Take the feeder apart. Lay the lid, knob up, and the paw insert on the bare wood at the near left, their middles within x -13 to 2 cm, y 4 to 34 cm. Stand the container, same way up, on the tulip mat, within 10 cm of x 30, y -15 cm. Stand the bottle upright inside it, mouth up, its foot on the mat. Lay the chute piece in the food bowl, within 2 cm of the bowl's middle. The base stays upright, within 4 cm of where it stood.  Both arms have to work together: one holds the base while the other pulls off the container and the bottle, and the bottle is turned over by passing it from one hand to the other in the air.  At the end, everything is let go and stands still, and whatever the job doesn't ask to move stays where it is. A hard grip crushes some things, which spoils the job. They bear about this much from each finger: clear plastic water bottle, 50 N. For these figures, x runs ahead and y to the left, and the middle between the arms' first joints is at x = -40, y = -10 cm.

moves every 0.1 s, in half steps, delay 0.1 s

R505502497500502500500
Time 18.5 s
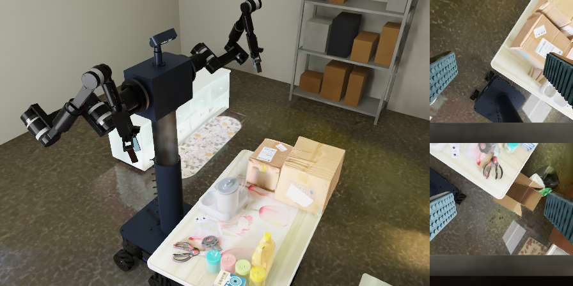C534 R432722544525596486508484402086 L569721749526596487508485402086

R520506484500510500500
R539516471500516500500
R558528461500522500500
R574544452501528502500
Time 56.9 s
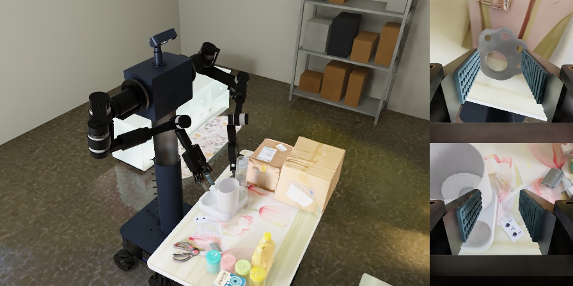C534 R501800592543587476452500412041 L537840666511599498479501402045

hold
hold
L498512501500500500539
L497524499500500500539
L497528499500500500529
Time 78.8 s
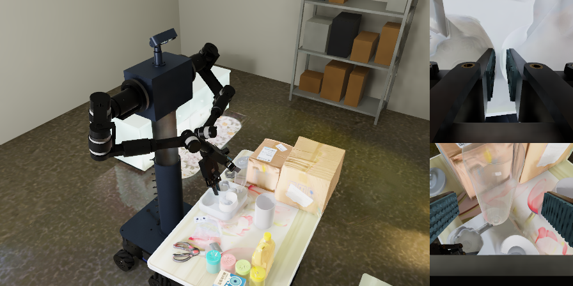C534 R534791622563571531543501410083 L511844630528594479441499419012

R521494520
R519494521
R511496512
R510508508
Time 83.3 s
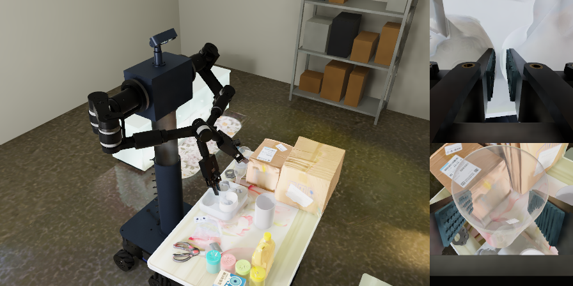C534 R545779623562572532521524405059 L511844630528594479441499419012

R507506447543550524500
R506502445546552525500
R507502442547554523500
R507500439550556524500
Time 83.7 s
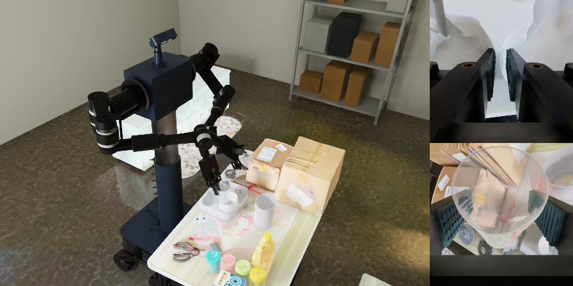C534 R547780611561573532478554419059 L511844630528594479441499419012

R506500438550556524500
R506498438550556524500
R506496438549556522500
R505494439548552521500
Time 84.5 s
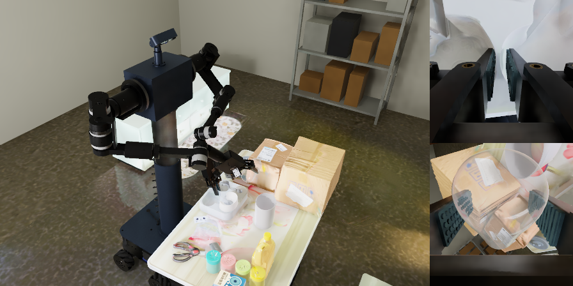C534 R549778587564569534424564512059 L511844630528594479441499419012

R501494466527528511500
R502496474519520507500
R500498486509510503500
R498500494
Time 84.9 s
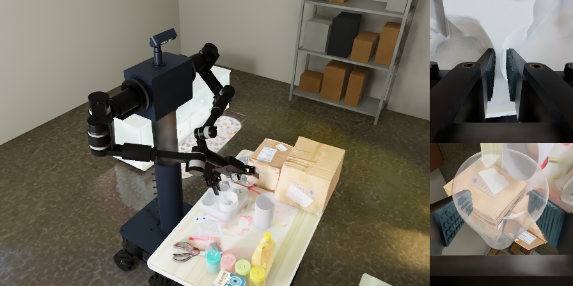C534 R550777580565567534425555536059 L511844630528594479441499419012

hold
hold
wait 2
L500500500500500500524
L500500500500500500524
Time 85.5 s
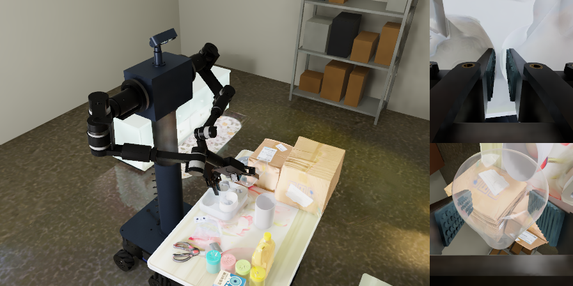C534 R549777580565567534425554537059 L511844630528594479441500419013

L500500500500498500519
hold
hold
hold
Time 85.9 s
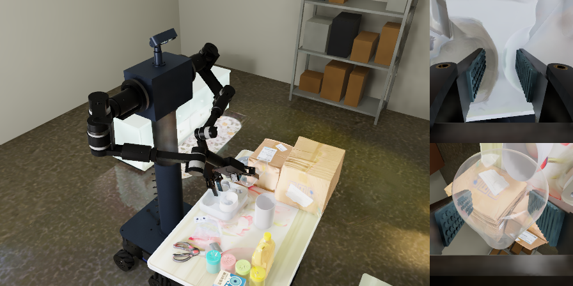C534 R549777580565567534425554537059 L512844630528594480441500419033

hold
L500488500500500500540
L500476500500500500540
L500472500500500500531
L500472500500500500512
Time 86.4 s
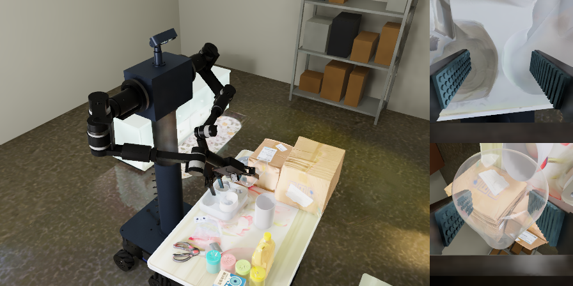C534 R549777580565567534425554537059 L512841630528594480441500419068

L502486499
hold
hold
hold
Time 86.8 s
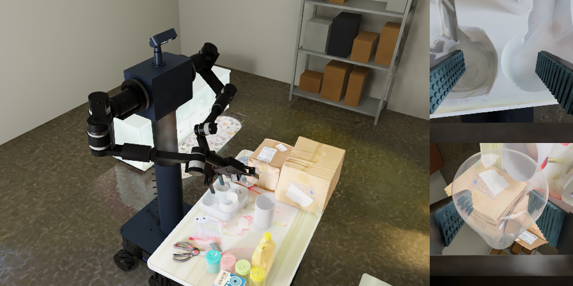C534 R549777580565567534425554537059 L512838630528594480441500419074

L504500502499498503500
L519498504496490508500
L538496506491480516500
L555488506489470522500
L569472506483460528500
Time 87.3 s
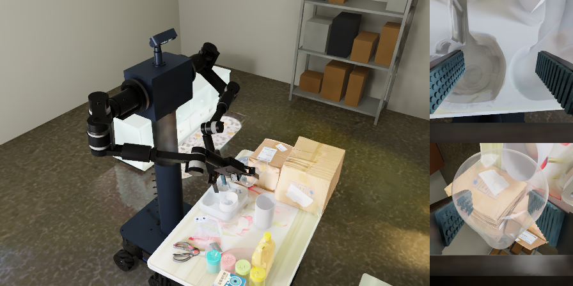C534 R549777580565567534425554537059 L517838631522595478451491413074

L576452502479452533500
L583430497474446537500
L585404490469444540500
L588380487466442542500
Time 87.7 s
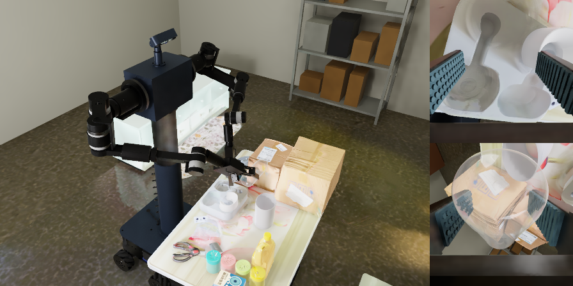C534 R549777580565567534425554537059 L532825631506594466492467406074

L586358485463440542500
L582344485463442542500
L577340489464448539500
L569348492466456535500
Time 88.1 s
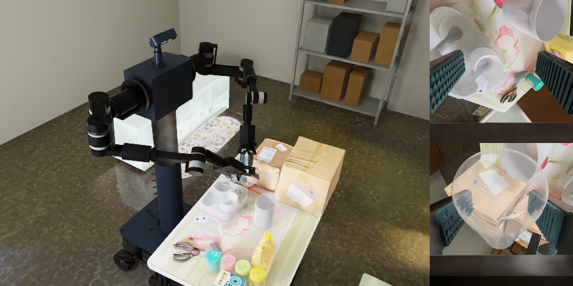C534 R549777580565567534425554537059 L549794627498581442545449427074

L558366497469464529500
L544396501476474521500
L526440502486486512500
L510478500496494505500
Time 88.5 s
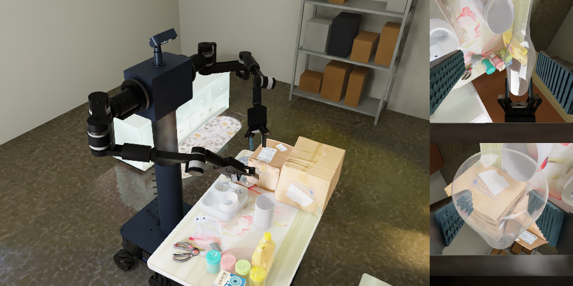C534 R549777580565567534425554537059 L559769626499567426570447451074

L503496501
hold
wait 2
L514516485493500500500
L549554455483496500500
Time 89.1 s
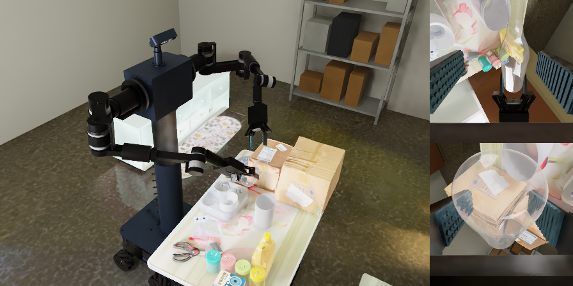C534 R549777580565567534425554537059 L560767626499565424571447453074

L577590446480490499500
L563582465487490499500
L527540489496496501500
L503508498
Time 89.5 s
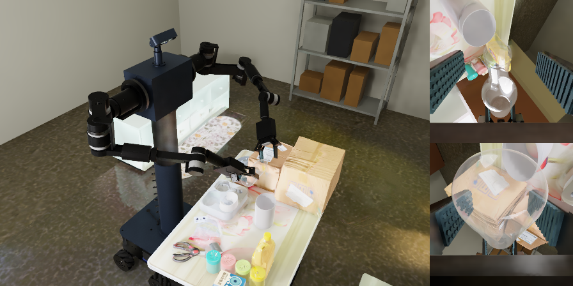C534 R549777580565567534425554537059 L573782618504557418572442463074

hold
hold
hold
L496498501500500500495
L491494501500500500495
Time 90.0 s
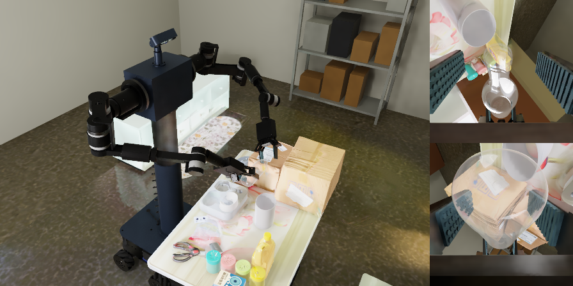C534 R549777580565567534425554537059 L573782617503557418572442463074

L496496501500500500495
L500500500500500500490
L500500500500500500490
L500500500500500500490
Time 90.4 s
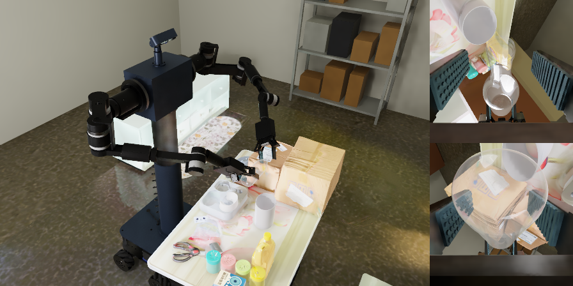C534 R549777580565567534425554537059 L572782617503557418573442463062

L500500500500500500490
L500500500500500500490
L500500500500500500490
L500500500500500500490
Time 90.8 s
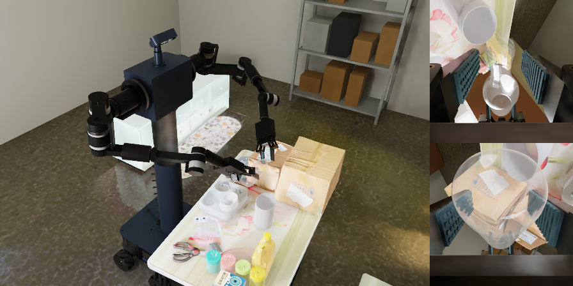C534 R549777580565567534425554537059 L572782617503557418573442463046

L500500500500500500495
L500500500500500500490
L500500500500500500490
L500500500500500500495
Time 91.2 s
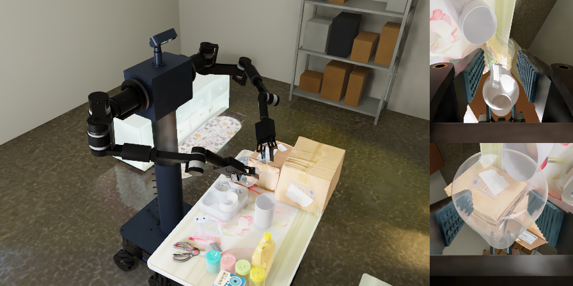C534 R549777580565567534425554537059 L572782617503557418573442463032

L500500500500500500490
L500500500500500500490
L500500500500500500495
L500500500500500500490
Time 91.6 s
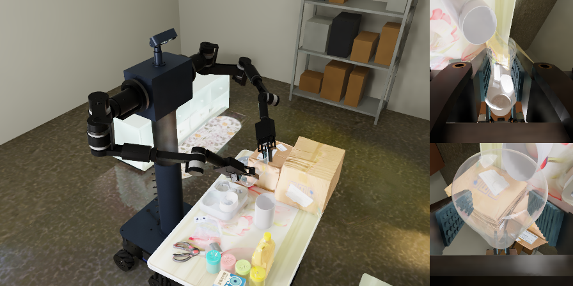C534 R549777580565567534425554538059 L572782617503557418573442463020

L501500502500500500495
L500500500500500500491
L500500500502500499495
L500500500502500499495
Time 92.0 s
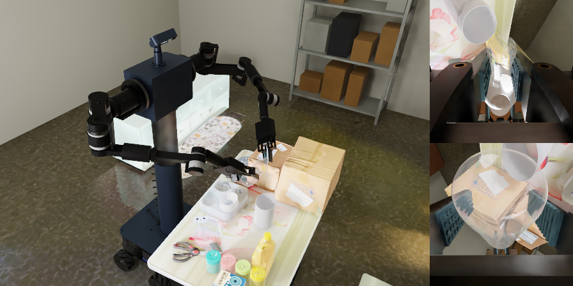C534 R549777580565567534425554538059 L572781617503557418573443464019

L500500500499500498495
L500500500499500498505
hold
hold
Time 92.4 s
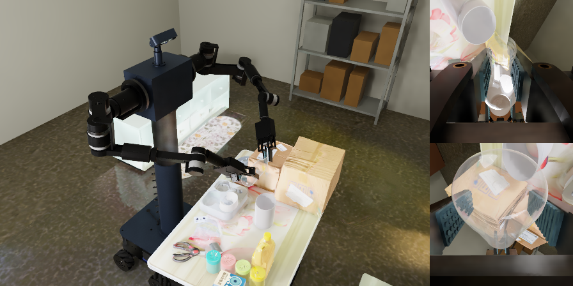C534 R549777580565567534425554538059 L572781617504556418573442464019

hold
R500500500500500500520
R500500500500500500520
R502500499503500501516
R500500500500500500505
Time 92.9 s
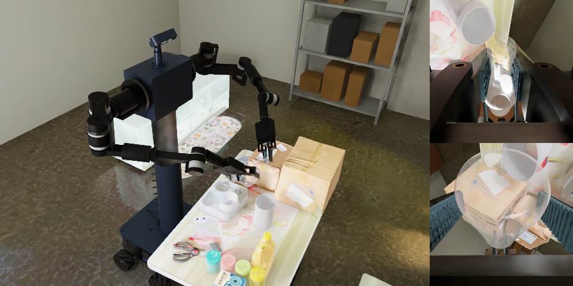C534 R549777579565567535425554537075 L572781617504556418572441463019

hold
hold
hold
R492492496
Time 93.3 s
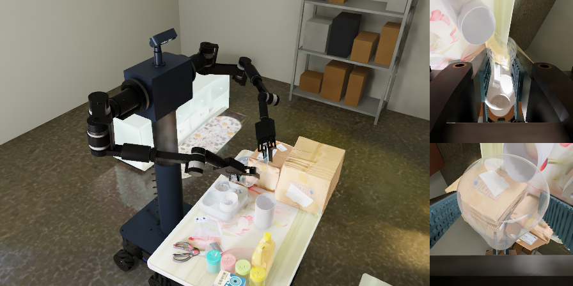C534 R549777579565567534425554537077 L572781617504556418572441463019

R484484491
R483480490
R483480490
R486480500
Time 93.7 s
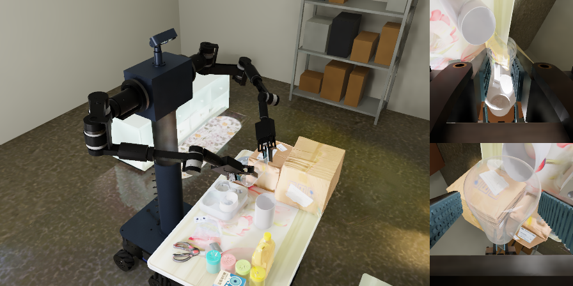C534 R546774578565568534425554537077 L572781617504556418572441463019

R485480510
R487480513
R489480512
R487478513
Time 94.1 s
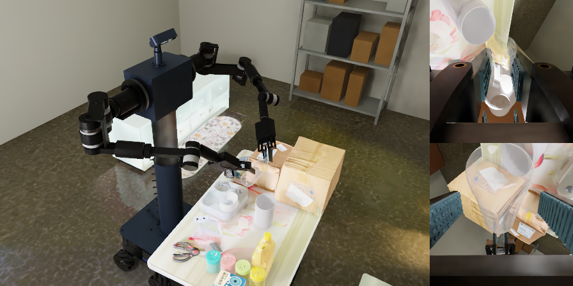C534 R544770580565567534425554538077 L572781617504556418572441463019

R486478512
R486480512
R493488507
R498496501
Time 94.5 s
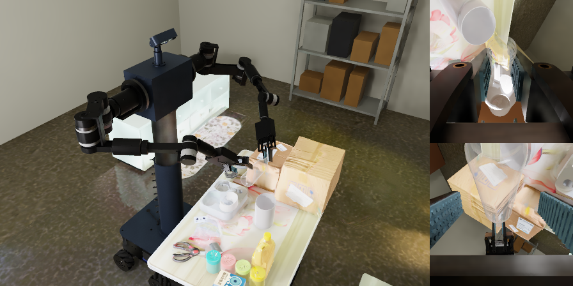C534 R541765583565567534425554537077 L572781617504556418572441463019

hold
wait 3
R498500497497498499500
R490500485487488499500
R483500471474476501500
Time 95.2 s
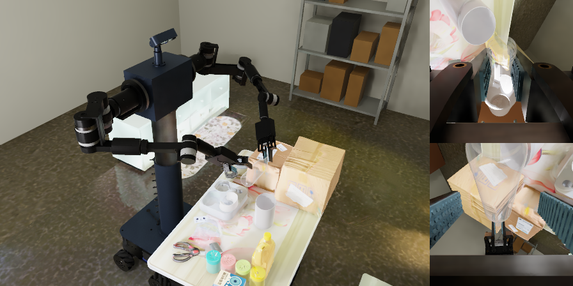C534 R540765582565568534424555534077 L572781617504556418572441463019

R475498459464470500500
R467496452461464500500
R462494448461462503500
R462490451463462503500
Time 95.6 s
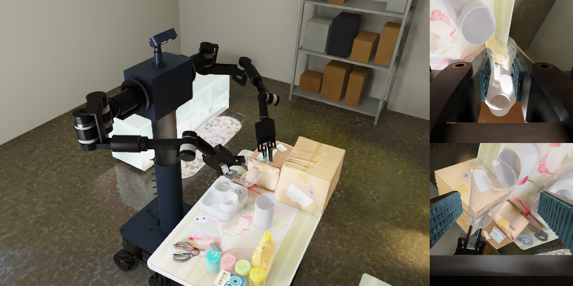C534 R533765573556577530420560498077 L572781617504556418572441463019

R466488458468464502500
R472490466477474501500
R482494481487486502500
R493498490496496501500
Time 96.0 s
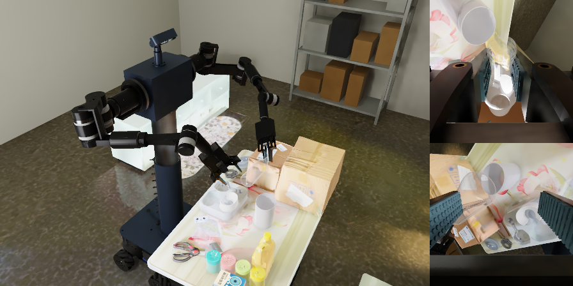C534 R527763565549584525423555467077 L572781617504556418572441463019

hold
hold
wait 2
R500502500498498501500
R502510496496494501500
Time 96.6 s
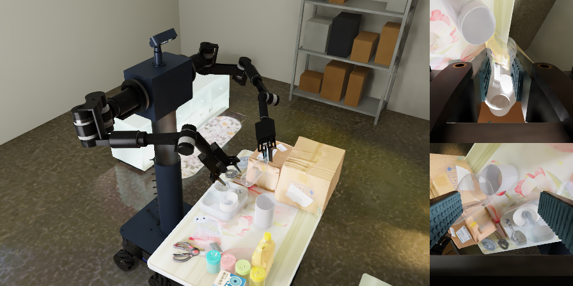C534 R526763564548584525423554465077 L572781617504556418572441463019

R503520491493490500500
R503530486489486502500
R504540481487482502500
R504548478484478501500
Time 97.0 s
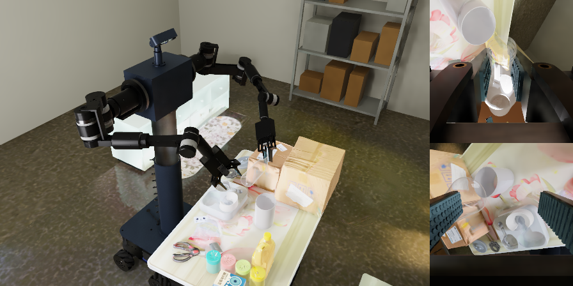C534 R527768561546586523427551455077 L572781617504556418572441463019

R501558477481476503500
R501564477481472503500
R499570477479468505500
R496576476477466506500
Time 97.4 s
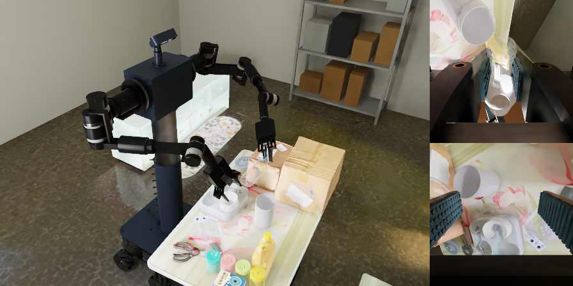C534 R527780555540590519438542434077 L572781617504556418572441463019

R493582476478462507500
R490584475478460507500
R485586478480460509500
R482588481480458509500
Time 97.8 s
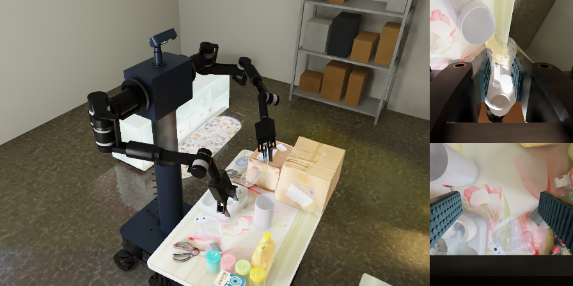C534 R526798549531594514460526412077 L572781617504556418572441463019

R480588485482456510500
R475586485483456511500
R472584487483458511500
R472580490486458512500
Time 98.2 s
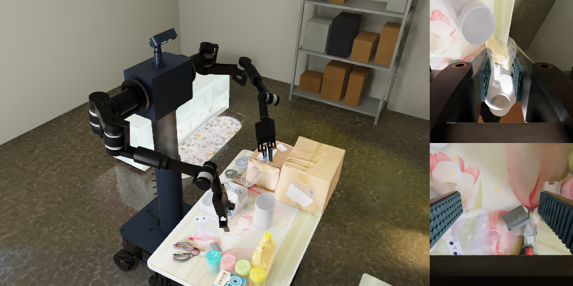C534 R521816545521597509492511401077 L572781617504556418572441463019

R469576494489458512500
R469570497489462512500
R469564497491464511500
R470558499492466510500
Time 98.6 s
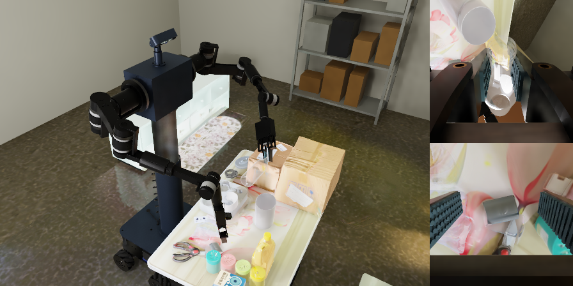C534 R515832543510599505522502403077 L572781617504556418572441463019

R473550499494472509500
R476542500496476508500
R479532502497480507500
R484522501499486506500
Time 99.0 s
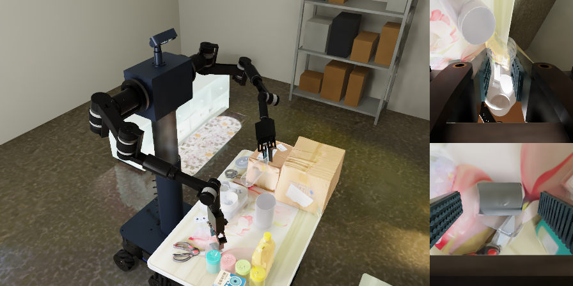C534 R509842543503600502542500409077 L572781617504556418572441463019

R491512501498492504500
R497506502
hold
hold
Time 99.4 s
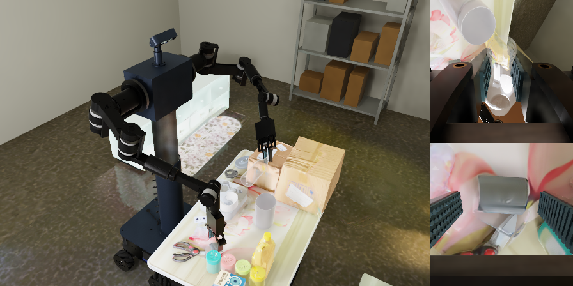C534 R507844543501600501547500412077 L572781617504556418572441463019

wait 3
L498500497501504497500
L494494485503512483500
L490488471508522468500
L485480457511534452500
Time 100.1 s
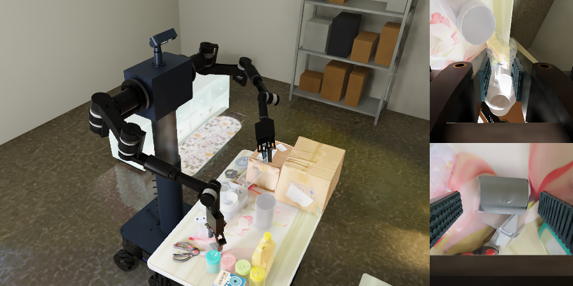C534 R507844543501600501547500412077 L571781615503558419564436457019

L484474448513540441500
L485468442516546431500
L489460437518550423500
L493450437520548419500
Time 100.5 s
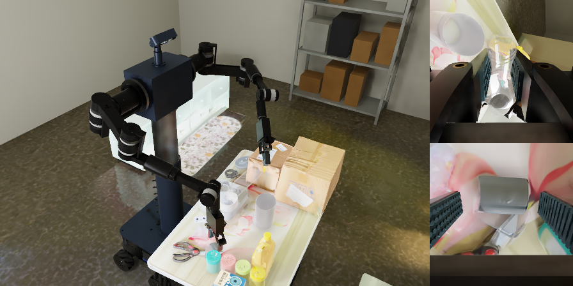C534 R507844543501600501547500412077 L568775604508564424510424436019

L498442441523546417500
L501436444524544418500
L501430448524540421500
L501428456523534427500
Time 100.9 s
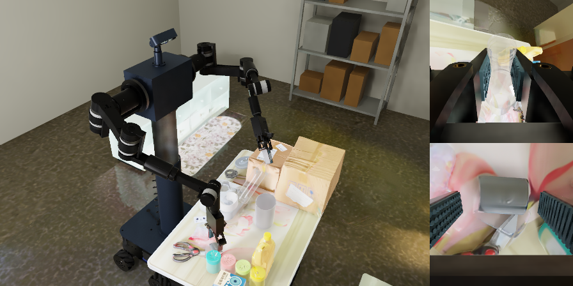C534 R507844543501600501547500412077 L569762592524568431444451433019

L501430463521528435500
L500438471519522446500
L499452481515514461500
L499470488509508477500
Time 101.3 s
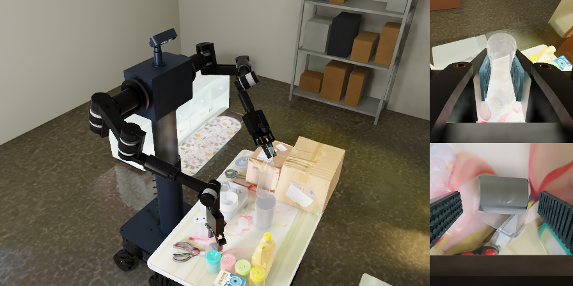C534 R507844543501600501547500412077 L570748585541563434419493442019

L498490494503504493500
L500500500
hold
hold
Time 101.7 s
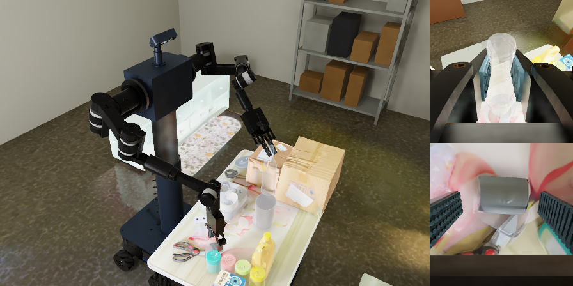C534 R507844543501600501547500412077 L570746584544562435417500444019

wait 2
L498510501
L498522501
L498528501
L498528501
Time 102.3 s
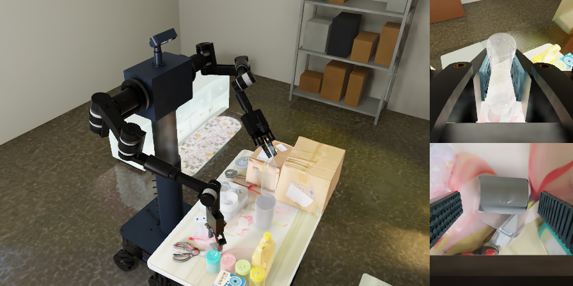C534 R507844543501600501547500412077 L570749584544562435417500444019

L498528501
L498528504
L498528504
L498524501
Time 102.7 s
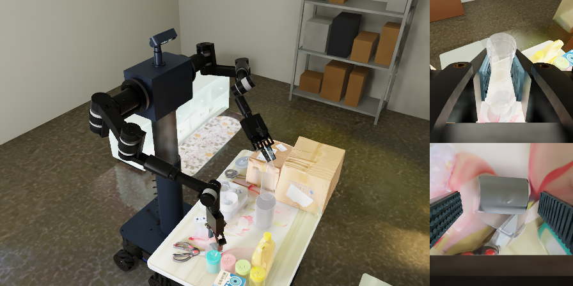C534 R507844543501600501547500412077 L570755585544562435417500444019

L500524500
L500526500
L500528500
L500528500
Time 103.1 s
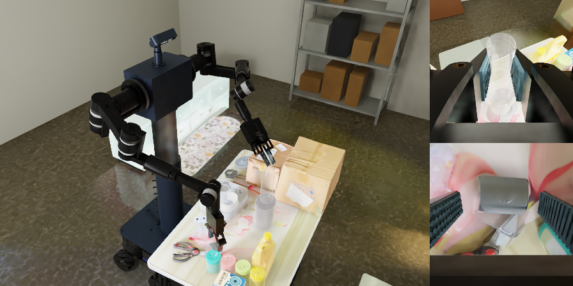C534 R507844543501600501547500412077 L570760585544562435417500444019

L500528500
L500528500
L498528501
L498522501
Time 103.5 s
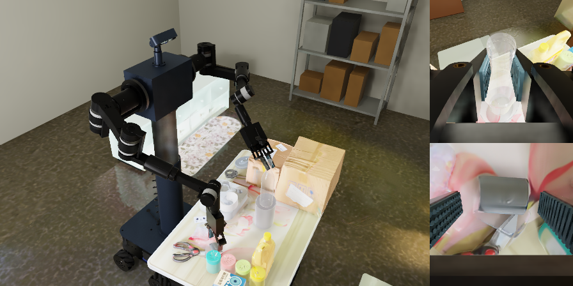C534 R507844543501600501547500412077 L570766585544562435417500444019

L500522500
L502526499
L500528500
L498528501
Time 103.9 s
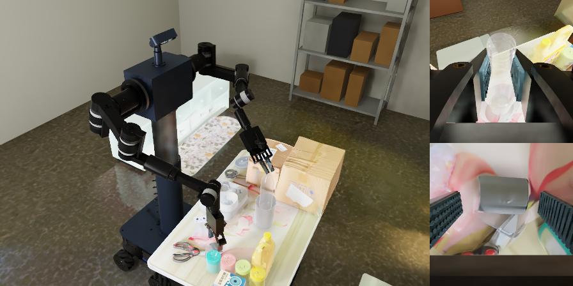C534 R507844543501600501547500412077 L570771585544562435417501445019

L500528500
L500528500
L500528500
L500524500
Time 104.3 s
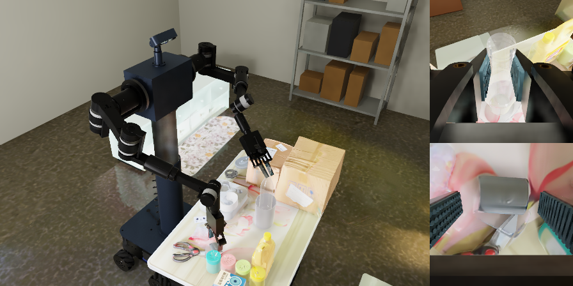C534 R507844543501600501547500412077 L570777585544562435417501445019

L500522500
L500526500
L498528501
L498528501
